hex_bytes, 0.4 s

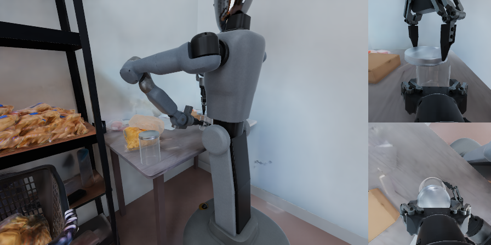R 137 272 1102, -1 100 -1, -7 -1 -100, 93. L 161 355 1102, 67 33 67, 71 0 -71, 87. Camera 397, 0 30 95, 100 0 0

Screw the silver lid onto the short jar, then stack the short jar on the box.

8CD7E581E80380380146B8008008008008008005F1
